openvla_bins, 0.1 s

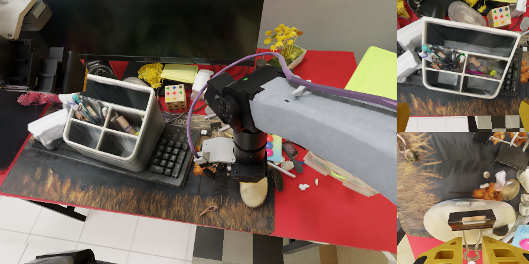R 107 86 510, 13 57 81, 11 -82 55, 12. L -238 -84 375, 15 8 99, 98 9 -16, 93. Camera 558, -8 -52 -85

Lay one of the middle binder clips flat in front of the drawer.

134 134 124 129 133 136 21 128 128 128 128 128 128 255
